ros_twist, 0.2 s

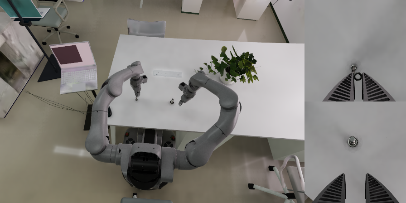R 533 -244 129, 11 8 -99, 65 -76 1, 43. L 593 139 100, 0 0 -100, -81 -59 0, 17. Camera -170 -23 1293, 51 2 -86, 8 -100 3

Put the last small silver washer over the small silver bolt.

right_twist: {linear: {x: 0.000, y: 0.000, z: 0.000}, angular: {x: 0.00, y: 0.00, z: 0.00}}
right_gripper: {position: 0.043}
left_twist: {linear: {x: 0.013, y: 0.034, z: -0.031}, angular: {x: 0.00, y: 0.00, z: 0.00}}
left_gripper: {position: 0.013}
